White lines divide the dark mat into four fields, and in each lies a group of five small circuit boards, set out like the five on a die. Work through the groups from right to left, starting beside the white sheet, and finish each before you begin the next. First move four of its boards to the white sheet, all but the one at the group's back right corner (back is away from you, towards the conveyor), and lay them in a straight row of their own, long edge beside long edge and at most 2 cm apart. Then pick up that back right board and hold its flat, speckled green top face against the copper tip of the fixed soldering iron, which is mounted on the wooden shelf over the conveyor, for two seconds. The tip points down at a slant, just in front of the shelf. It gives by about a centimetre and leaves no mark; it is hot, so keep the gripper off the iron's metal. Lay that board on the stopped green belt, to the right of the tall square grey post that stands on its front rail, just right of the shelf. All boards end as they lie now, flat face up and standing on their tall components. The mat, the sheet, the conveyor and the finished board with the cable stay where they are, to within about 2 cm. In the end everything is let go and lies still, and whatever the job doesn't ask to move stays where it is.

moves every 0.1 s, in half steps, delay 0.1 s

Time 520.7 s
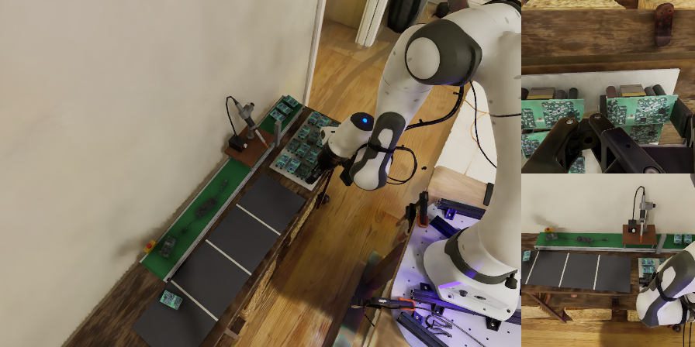C559 R547745391473596506444489418061e591586367

R500502500500500500515
R500502500500500500509
hold
hold
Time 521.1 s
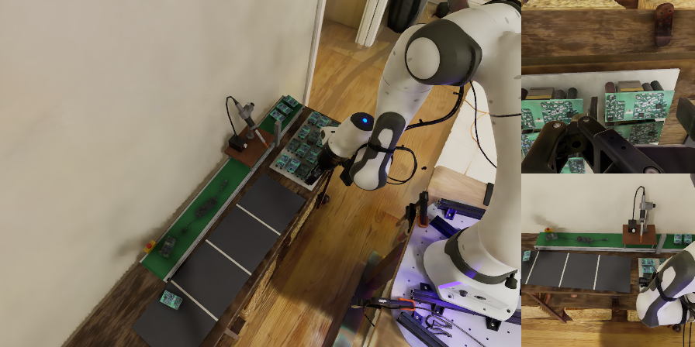C559 R547745391473596506444489418075e591586367

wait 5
R503482496
R505464493
R489440478
R472420468
R452426451
R442444439497500495500
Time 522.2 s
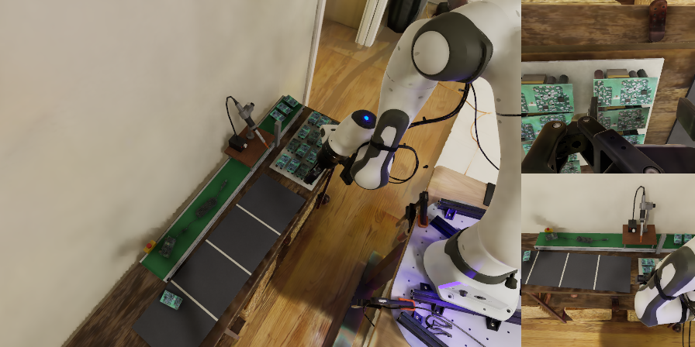C559 R545739389471596506445489417075e591582364

R435462432497502493500
R449480448497504493500
R447490448497504493500
R445494448497504493500
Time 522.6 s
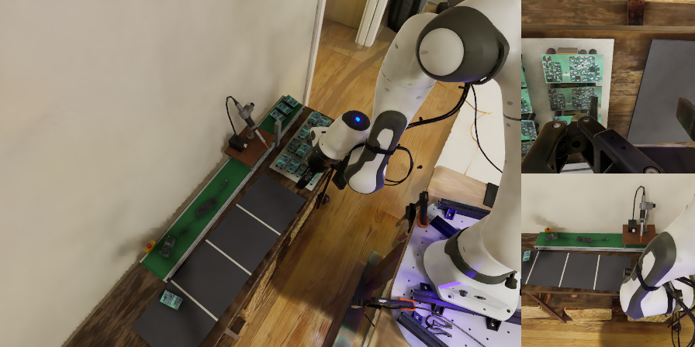C559 R536733380472596504447488416075e587575358

R437496445497504493500
R448494456499504494500
R444494454499504494483
R438494453499502494483
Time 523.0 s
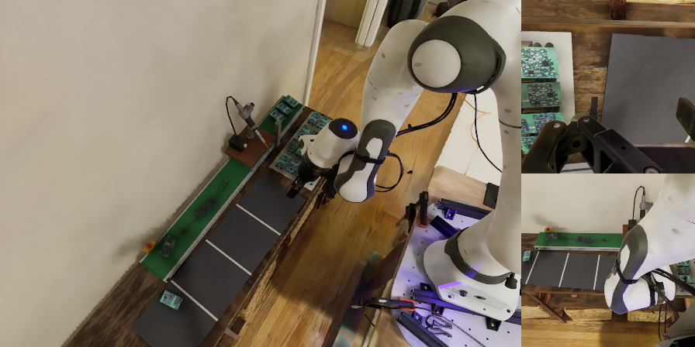C559 R528733372473596503448488416075e580575353

R431494448499502494485
R441494461499504494500
R435496460499504494500
R431496460499504494500
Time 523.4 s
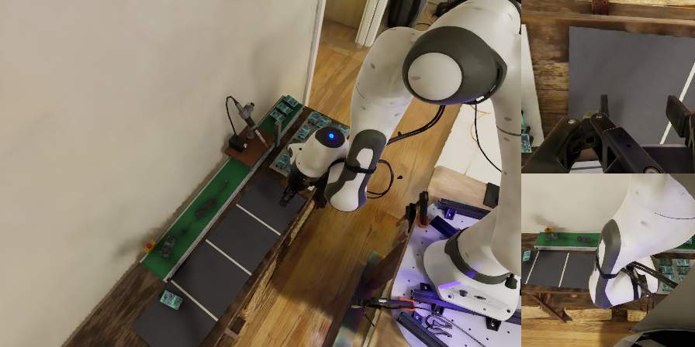C559 R520733363475597501449488415058e575574347

R422496453499504496500
R435498462
R431498458499504496500
R428498455499504494500
